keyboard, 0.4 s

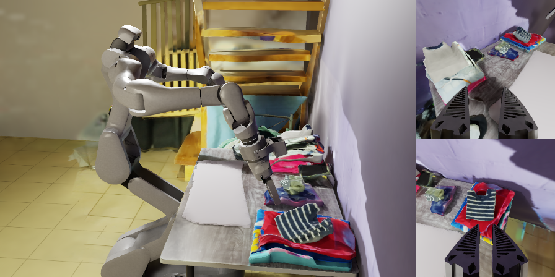R 223 684 1297, 38 91 15, 19 8 -98, 36. L 207 734 2056, 50 71 -50, -74 5 -67, 99. Base. Camera 892, 0 34 94, 100 0 0

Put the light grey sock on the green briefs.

R> z2 L> a10 f12 w44 i2 e4 j1 x1
